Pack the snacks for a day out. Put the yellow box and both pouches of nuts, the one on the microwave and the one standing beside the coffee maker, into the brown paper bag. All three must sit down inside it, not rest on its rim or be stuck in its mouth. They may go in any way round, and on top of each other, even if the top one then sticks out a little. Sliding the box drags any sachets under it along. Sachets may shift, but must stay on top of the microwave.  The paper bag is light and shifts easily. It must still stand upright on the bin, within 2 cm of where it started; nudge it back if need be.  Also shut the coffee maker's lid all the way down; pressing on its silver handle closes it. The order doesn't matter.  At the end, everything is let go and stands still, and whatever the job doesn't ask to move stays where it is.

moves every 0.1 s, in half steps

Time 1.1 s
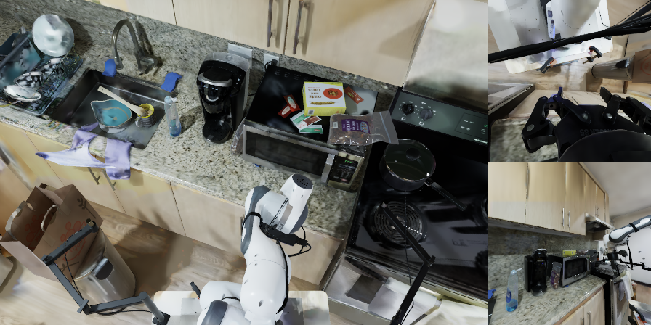C558 R518861392471594482406475525087e501763296

R522476521507508508500
R544450545515516515500
R578414575525526525500
R602388597532532533500
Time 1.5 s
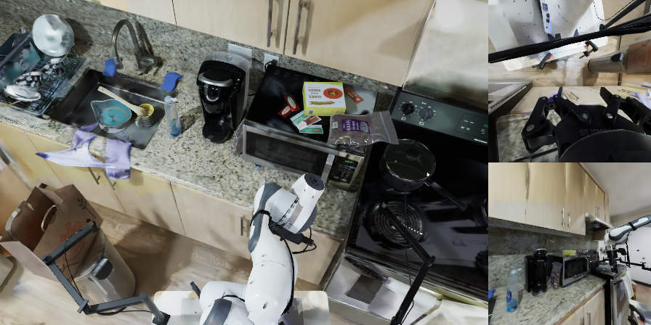C558 R524855398463593492411467531087e502762297

R619376607534534537500
R630372608532534538500
R631374606528532536495
R632374609526530535495
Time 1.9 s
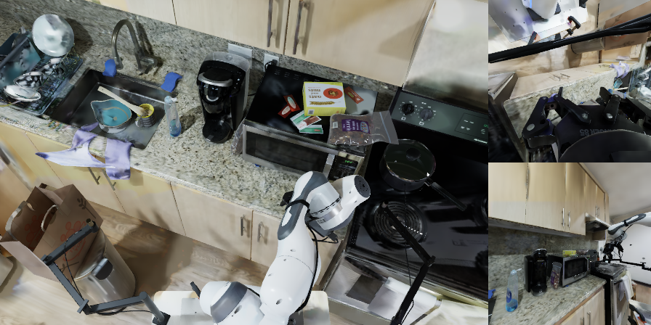C558 R542836413448584519426445539084e507760305

R633378612524530531491
R633380614523530529495
R638386615521530525490
R640388616518530521495
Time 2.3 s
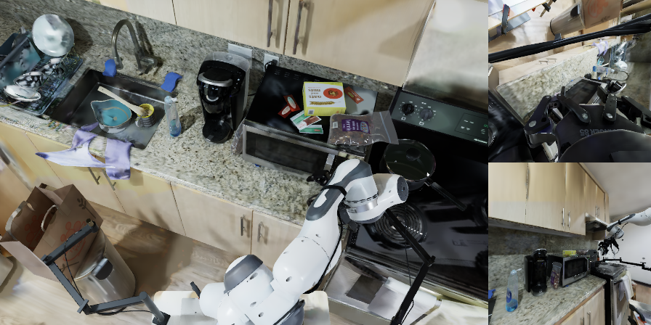C558 R561819428442570541445429543074e513757320

R649398616515532518488
R656408615513532514493
R666428614508534507489
R674448611504536502495
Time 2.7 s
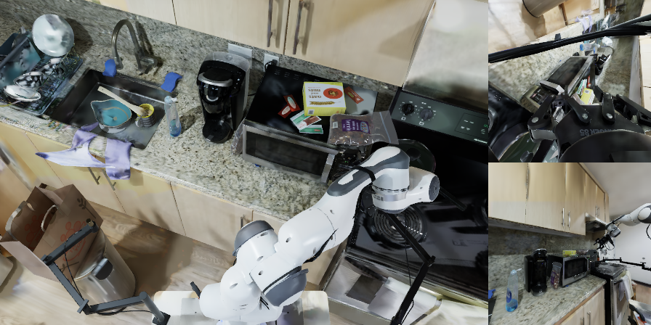C558 R583804443446559560462419545061e518757342

R681472606499536497500
R687490600496536498500
R691508593492534498500
R691518589490532497500
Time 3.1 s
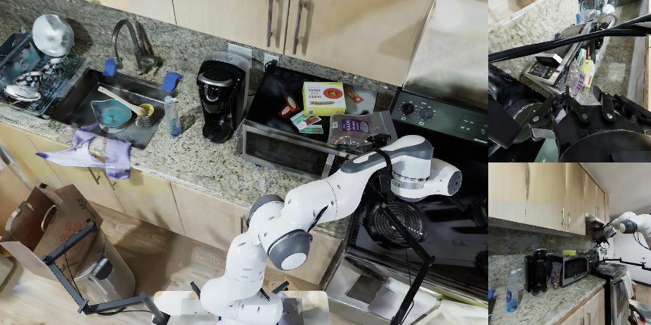C558 R610801457461557572471418549059e526765364

R672534576488526498500
R655546567487522499500
R621548550490516501500
R595544539492512502500
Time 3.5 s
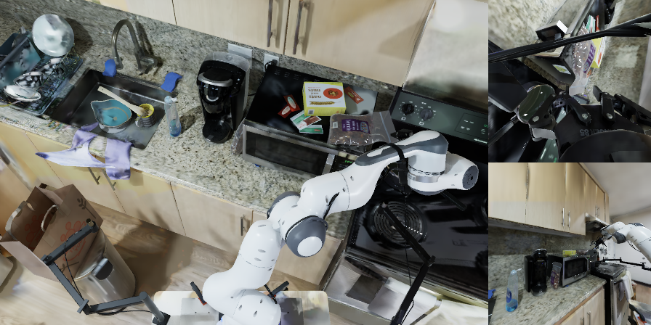C558 R631808465470561574476420556059e539778374

R561526527495508502500
R535506519
R516490516
R507482513
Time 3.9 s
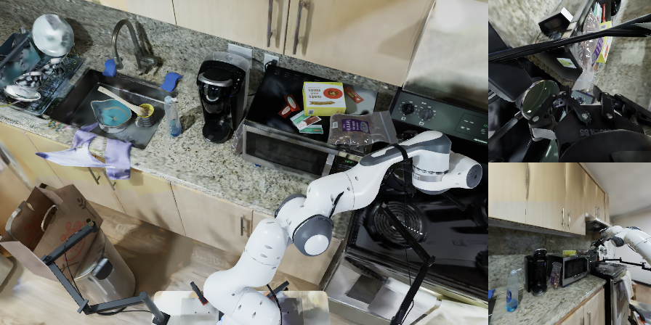C558 R636812467472562573477422558059e544783376

R506482510
R506490506
R505498503
R504504502
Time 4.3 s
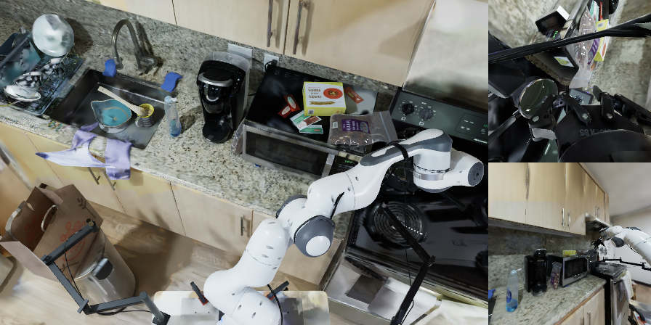C558 R637810468473562574478421558059e545784376

R499504502
R497502501
R496500500
R496498498
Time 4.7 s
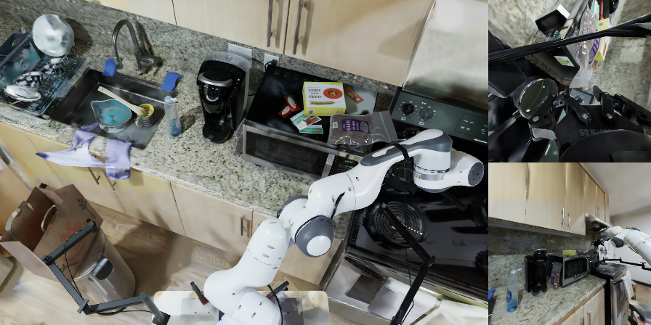C558 R638810468472562574478421558059e546784376

R495498497
R495498497
R495498497
R496498498
R496498498
R497498496
R497498496
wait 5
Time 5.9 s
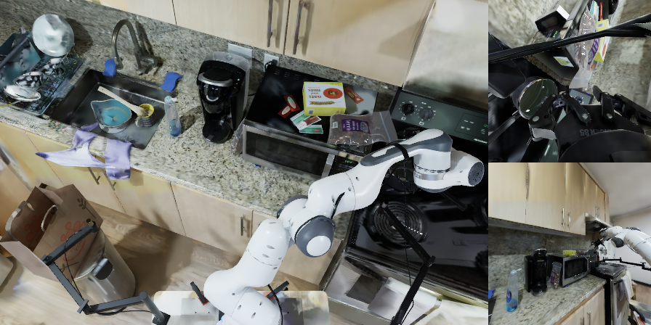C558 R637810468472562574478421558059e546784376

hold
hold
hold
hold
hold
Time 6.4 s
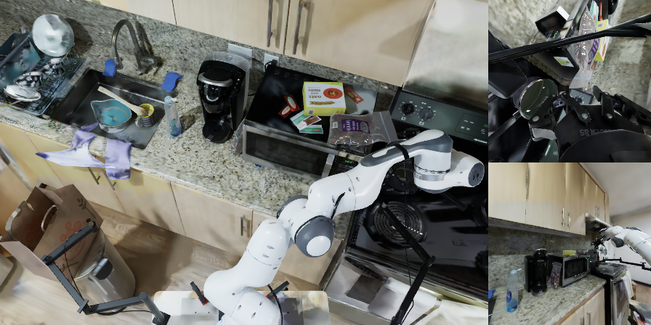C558 R637810468472562574479421558059e546784376

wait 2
R494514515
R486528529
R484540541
R485548549499498497500
R490552552
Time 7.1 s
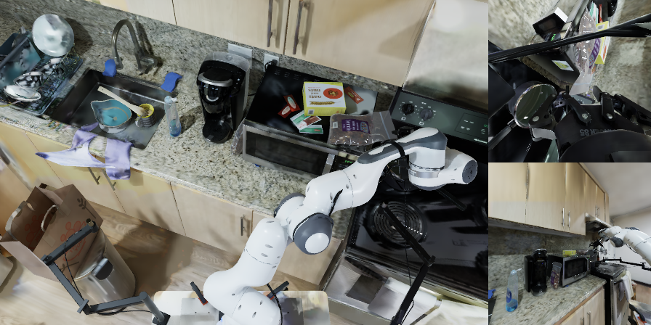C558 R633813471469561573480421558059e544784378

R496556553
R501554548501500494500
R503550545502500492500
R508528532508502490482
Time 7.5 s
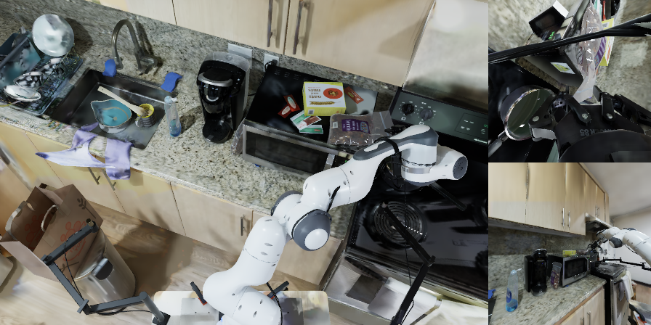C558 R630820478468561572479421558058e542785381

R514506521513502489482
R513488514517502486467
R511474508521502486477
R508466507523502487468
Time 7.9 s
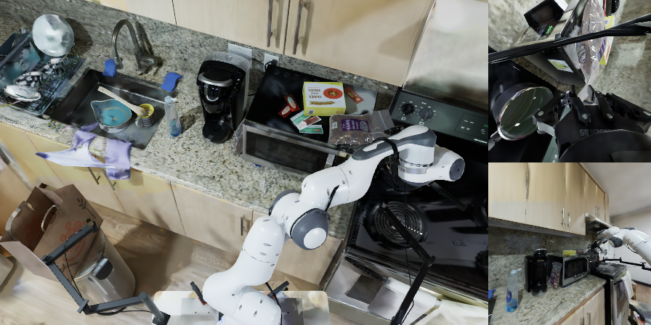C558 R630820480470559575478419555034e541784381

R504470505522500485473
R499470502520498477471
R494466503517498468478
R485450503515498456482
